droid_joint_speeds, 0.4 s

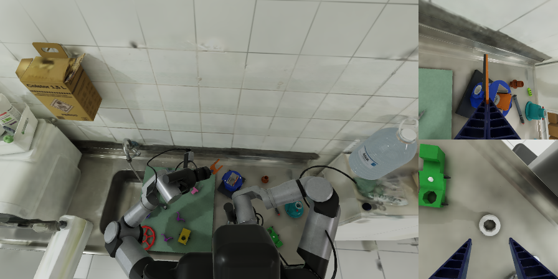R joints -105 -50 92 -129 -103 76 148, 176 -111 54, -26 -21 -94, -65 76 1, 52. L joints -43 49 -18 -120 65 70 28, 445 44 165, 49 -61 -63, -7 -74 67, 3. Camera 58 50 1170, 48 0 -88, -2 -100 -1

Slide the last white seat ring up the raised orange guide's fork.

[0.05, 0.03, 0.08, -0.01, 0.11, -0.06, 0.04, 0.50, 0.00, 0.00, 0.00, 0.00, 0.00, 0.00, 0.00, 1.00]
